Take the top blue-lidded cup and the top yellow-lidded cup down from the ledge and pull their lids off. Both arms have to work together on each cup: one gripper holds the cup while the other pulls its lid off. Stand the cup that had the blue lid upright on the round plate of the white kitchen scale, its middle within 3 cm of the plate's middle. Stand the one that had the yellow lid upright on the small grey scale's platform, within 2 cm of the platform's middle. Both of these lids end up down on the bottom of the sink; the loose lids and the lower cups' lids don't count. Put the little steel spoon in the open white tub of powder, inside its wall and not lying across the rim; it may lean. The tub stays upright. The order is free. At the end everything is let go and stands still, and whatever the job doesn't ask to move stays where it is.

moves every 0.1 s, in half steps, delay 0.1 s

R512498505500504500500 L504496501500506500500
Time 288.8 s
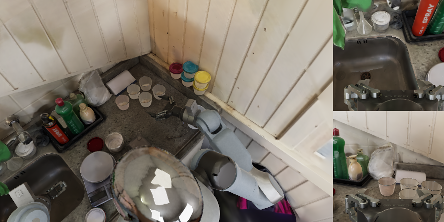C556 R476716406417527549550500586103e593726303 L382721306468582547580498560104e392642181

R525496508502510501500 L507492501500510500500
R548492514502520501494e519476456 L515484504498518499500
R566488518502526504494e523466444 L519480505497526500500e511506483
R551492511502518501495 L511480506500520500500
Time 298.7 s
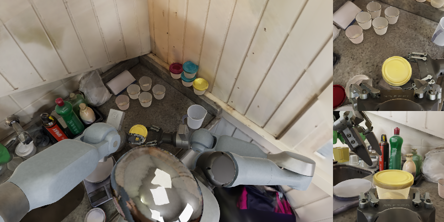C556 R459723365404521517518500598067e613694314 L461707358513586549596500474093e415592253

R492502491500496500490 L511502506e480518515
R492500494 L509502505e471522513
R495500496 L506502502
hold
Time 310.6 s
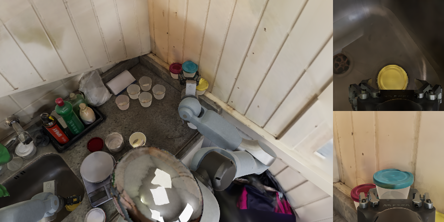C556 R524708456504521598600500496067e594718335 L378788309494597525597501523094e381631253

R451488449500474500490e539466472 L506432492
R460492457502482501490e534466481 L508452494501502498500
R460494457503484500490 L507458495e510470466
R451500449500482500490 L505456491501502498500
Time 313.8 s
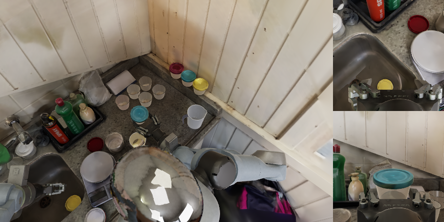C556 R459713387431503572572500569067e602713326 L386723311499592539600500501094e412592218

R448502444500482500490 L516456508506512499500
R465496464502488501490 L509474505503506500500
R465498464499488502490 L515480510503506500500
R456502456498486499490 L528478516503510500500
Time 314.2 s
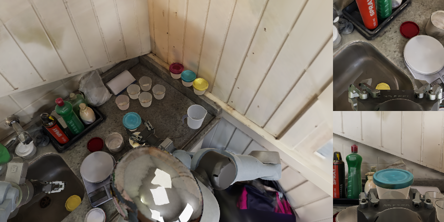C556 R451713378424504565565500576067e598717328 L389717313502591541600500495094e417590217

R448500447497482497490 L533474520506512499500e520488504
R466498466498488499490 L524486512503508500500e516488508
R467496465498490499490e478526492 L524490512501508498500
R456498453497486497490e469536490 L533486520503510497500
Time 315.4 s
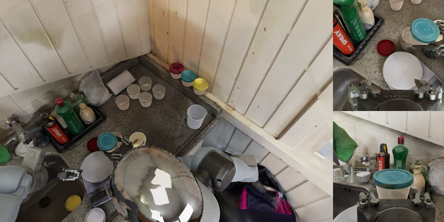C556 R428717353410515542542500591067e581732330 L406709325511588546597501475094e420588220

R451510449495484493490 L536494522501512498500
R469506469498490496490 L525498513501508498500
R474504476500492500490e474506528 L517496511501504498500
R473510473498490499490e478502533 L516496508501504498500
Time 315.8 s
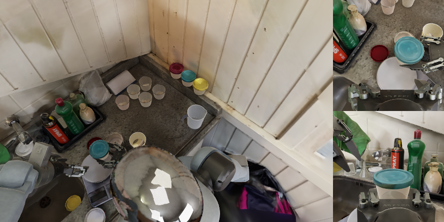C556 R420719345408520533534500594067e574737332 L411708328514588546595500470094e420587222

R475512474500490497490 L516498508
R478508479501492498490 L515498507501504498500
R481508482500494500490 L513498506
R485504487e485498524 L509498505
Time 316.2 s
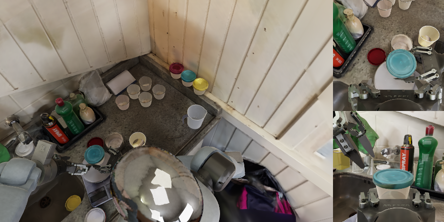C556 R416722340406521527528500596067e570737336 L414707330516587547595500467094e420587223

R489502488500496500490e489494529 L509500505500504500500
R489500491 L507500504
R491502492502496501490 L507498504
R492502491e493494521 L507498504
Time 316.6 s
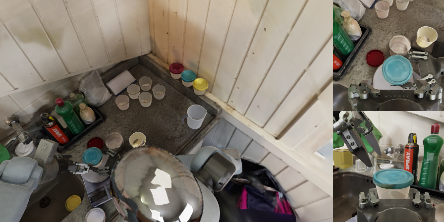C556 R414723338406521526526500596067e568737340 L415707331516587546594501466094e420587224

R494502495e492492525 L507498504501502498500
R492500494500498500490 L506498502
R494500495 L506500502
R497498497 L504500501
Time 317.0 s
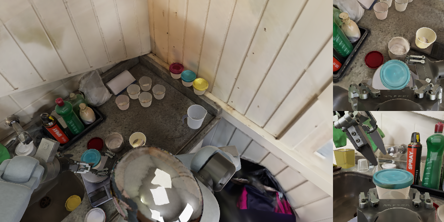C556 R413724336405521524525500597067e567736343 L416707332517587547594501465094e420587224

Re498496512
R497496500e498494512
R499496502
hold
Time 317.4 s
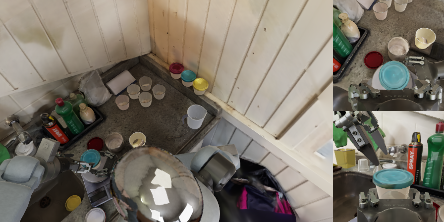C556 R412724336405521524525500597067e566736344 L416707332517587547594501465094e420587225

hold
L503504503
L505510504
L507526511
L510538516
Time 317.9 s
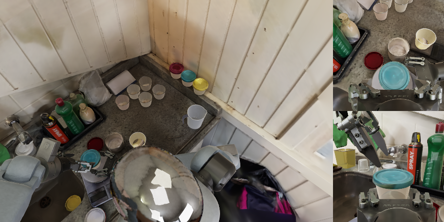C556 R412723336405521524525500597067e566736344 L417708333517586547594501465094e419587226

L514544517
L514544517
L511534512
L508522506e480512515
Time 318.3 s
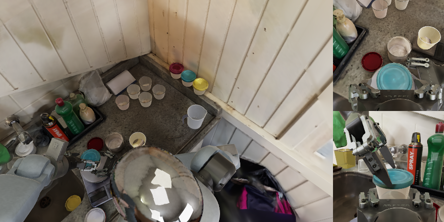C556 R412723336405521524525500597067e566736344 L419717337517587547594500465094e415589233

L503510503500502500460e485510503
L501504498498502499460
L500500500500500500460
L500500500500500500460
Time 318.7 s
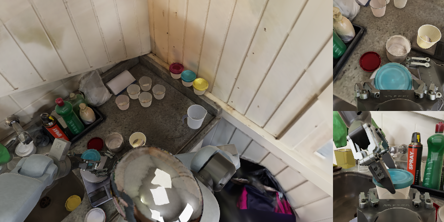C556 R412723336405521524525500597067e566736344 L420718337518587547593500464080e413590235

L500500500500500500460
L500500500500500500460
L500496500
L500490500
L500474500
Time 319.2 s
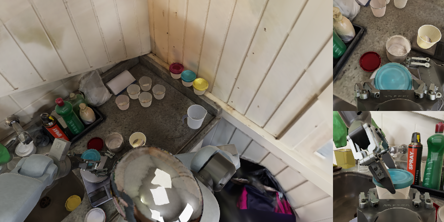C556 R412723336405521524525500597067e566736344 L420718337518587547593500464080e414590234

L500460500
R500506503 L500456503
R500504500 L497462503
L497478503
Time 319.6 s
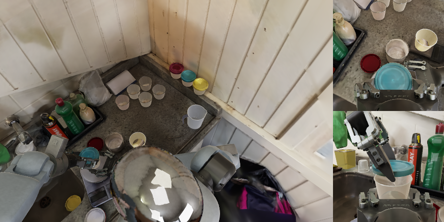C556 R412723336405521524525500597067e566736344 L420711337518587546593500464080e416589231

L497490503
hold
hold
R499510502 L488502493500494500490
R497520503 L476506482499488502490
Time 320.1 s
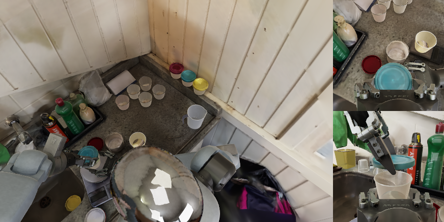C556 R412723336405521524525501597067e566736344 L419709337517586547594500465080e417588229

R496532502 L457514464497480500490
R497538500e509488515 L447518454497478500490
R497540500e509488515 L444520454497476500490
R497528503 L447520454497476500490
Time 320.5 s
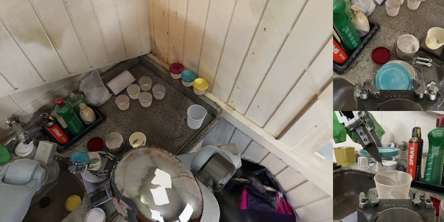C556 R411730337405521524525501597067e567735345 L409712330510587548598500480080e417589224

R497518503 L446522453497476500490
R499516502 L444522451497476500490
R500512500 L464514468497484500490
R501508498 L467524470497486500490
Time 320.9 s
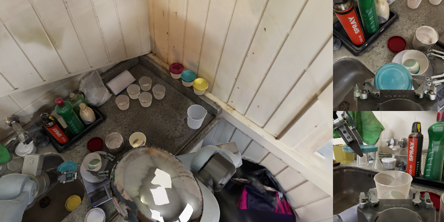C556 R411733337405521524525501597067e568734345 L399715322503588548600500493080e417589219

R500504497 L458536466497482500490e479516485
R501506498 L452546458498480499490e472520484
R500504500500498500538 L462554464497484497490
R500502500500498500538 L469562469496488499490
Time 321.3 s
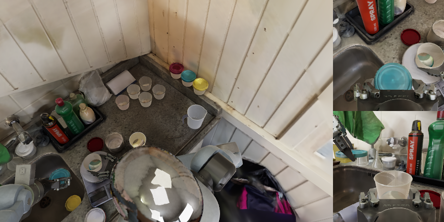C556 R411734337405521524525500597068e568734345 L391721316497588547600500505080e413592217

R500500500500498500534 L469566472497490500490
R499498502502500501516 L480546481498492499490
R500490503 L481548482498492499490
R500484500 L474558484500492500490
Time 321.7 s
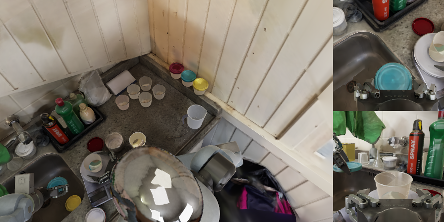C556 R411735337405521524524500597103e568734346 L385733312494589546599500512080e406597220

R501478498 L469570477497492500490e450540510
R500480500 L479546485497494500490e466528503
R502468501500498500500 L482546500500494500490
R505456504 L477558509
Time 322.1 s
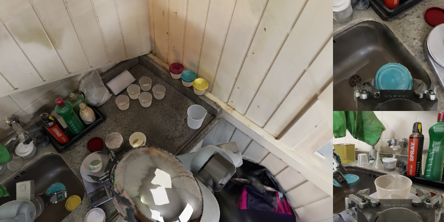C556 R412732337405522523524500597103e568734346 L381743309492589545599500517080e399602222

R505440507 L474572507500496500490
R503460503e492490525 L481544505
R510466510498494499500e501472543 L484544510500496500490
R517468517498488493500 L479556522
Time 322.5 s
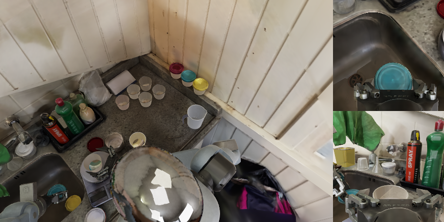C556 R413725338405523522523501597103e567732349 L377753311491589545598500519080e392609228

R520454527501488493500 L478570521500496500490
R512464517503492497500 L483546514
R517472527502490494500e521434559 L483546514
R526484532499482489500e538402576 L477556522502498501490
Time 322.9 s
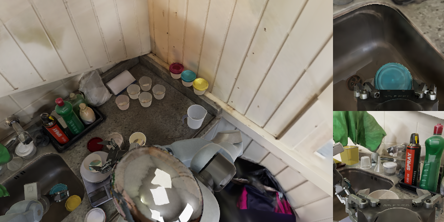C556 R417721341405530513514502599103e571722359 L373765315490589545598500521080e385619236

R530470548503482490500 L474570522e466564532
R520480532502488491500 L481548513502498501490e478546518
R520484535502488491500e527412540 L480548515
R525486539500484487500e535388542 L479558519502496501490
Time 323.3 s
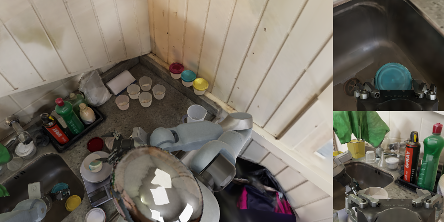C556 R422717347407537501502502600103e578704370 L369776319489588547597500522080e380629241

R530480558504484485500 L477570522
R518484538504490493500 L483544514
R524488543505488488500 L483544514
R538488542502480481500 L482556522
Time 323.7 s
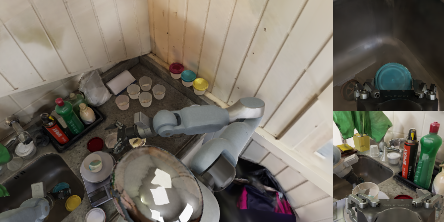C556 R427715353411545490490502599103e584686374 L365786322488588547597500524080e377638248

R533482558506486487500e519424505 L485556519500498500490
R540488549506488484484e518432500 L484542516
R557496541506486477484 L487536515
R548492539505490481487 L493532512
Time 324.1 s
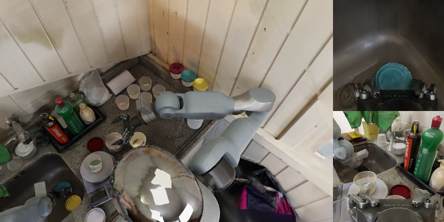C556 R437713362420558482479501598091e587674375 L363796325488588546597500525080e376645252

R549492535505492481477 L495520509
R561496533506490477480 L498512506
R557494534508492481485 L499508504
R560500534508492484476 L500506503500502500515
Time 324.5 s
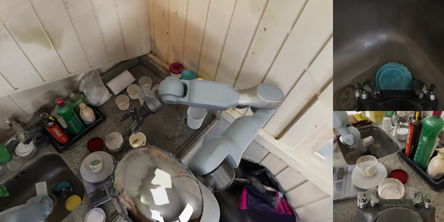C556 R448713369430569480472500596069e590667373 L361799326488588546597501525080e376649254

R539500519505496491480 L502502504501502498515
R511498512503500497486 L502500501500500500513
L503502500500500500505
hold
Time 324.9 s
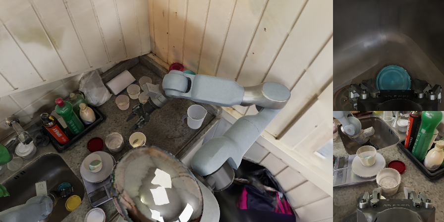C556 R453713371433572480470499595049e592663371 L361799327488588546597500525094e376649254

hold
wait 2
R514502501501500496500 L505486497
R529502503501500493500 L509470489
R548504508502500488486 L511448480
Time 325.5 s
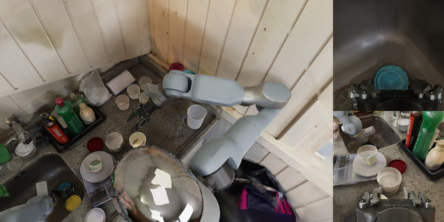C556 R456713372435573480470499595049e594661370 L363796327489587547597500524094e376646252

R559506507504500485486 L514438473
R558504509504500485490 L518436476
R556506505504498485490 L519438474
R559510507506500484492e513436469 L520436473
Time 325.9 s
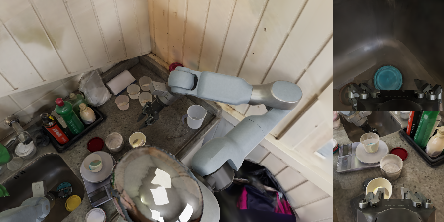C556 R466714373442579481470500595035e597653365 L366785323488587547597500524094e377637247

R562514507505500481495e508422468 L522432474
R540512502504498485500 L514456483
R538516501506498484500 L514456483500502500500
R550520502507498479500e491436482 L516444474
